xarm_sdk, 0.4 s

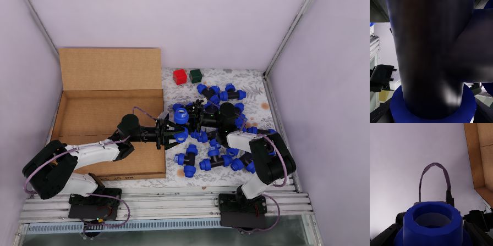R 281 -16 231, 6 100 1, -23 2 -97, 55. L 187 -23 256, 3 -100 3, 24 4 97, 55. Camera -182 3 989, 50 -5 -87, 3 -100 7
right.set_servo_cartesian([281.2, -15.6, 231.2, -89.5, 13.5, -3.4])
right.set_gripper_position(500)
left.set_servo_cartesian([186.6, -23.2, 255.9, 88.1, 13.8, 1.4])
left.set_gripper_position(502)

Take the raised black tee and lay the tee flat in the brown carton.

right.set_servo_cartesian([281.3, -18.8, 230.6, -89.5, 13.4, -3.4])
right.set_gripper_position(850)
left.set_servo_cartesian([186.9, -20.0, 255.0, 88.2, 14.4, 1.4])
left.set_gripper_position(365)
